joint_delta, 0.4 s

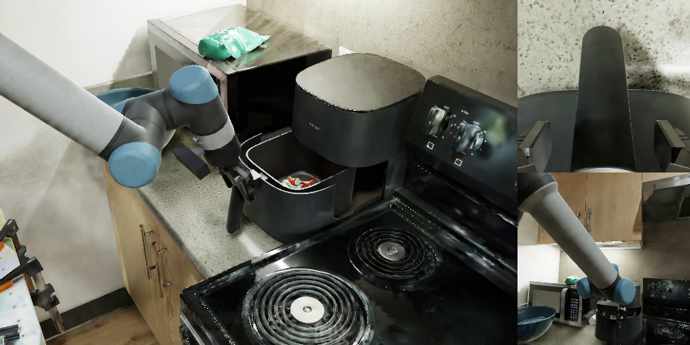R joints -209 -77 118 -148 -79 148, 574 -113 131, 34 3 -94, -7 100 0, 62. Camera 123 -902 787, 44 70 -56, 85 -53 0

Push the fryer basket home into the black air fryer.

R500500500500500500445
